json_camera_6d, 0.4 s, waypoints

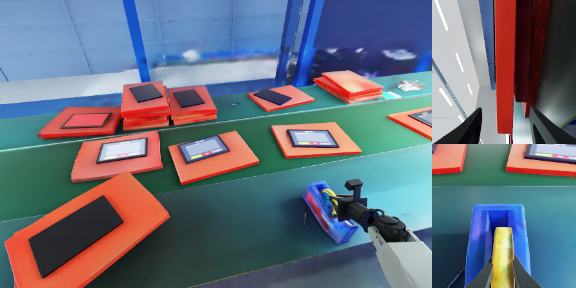R 432 199 783, -18 -20 96, 98 -14 16, 16. L -392 442 550, -57 -50 65, 0 79 61, 45. Base. Camera 750, -1 -79 -62
{"right": {"position": [0.432, 0.199, 0.783], "rotation": [-0.105, -0.971, -0.217, 0.977, -0.141, 0.159], "gripper": 0.016}, "left": {"position": [-0.392, 0.442, 0.550], "rotation": [0.820, -0.348, 0.454, 0.001, 0.794, 0.608], "gripper": 0.045}, "base": [0.000, 0.000, 0.000]}

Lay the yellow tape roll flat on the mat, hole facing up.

{"right": {"position": [0.432, 0.189, 0.771], "rotation": [-0.100, -0.972, -0.213, 0.979, -0.135, 0.155], "gripper": 0.000}, "left": {"position": [-0.392, 0.443, 0.550], "rotation": [0.823, -0.349, 0.449, -0.002, 0.788, 0.616], "gripper": 0.046}, "base": [0.000, 0.000, 0.000]}
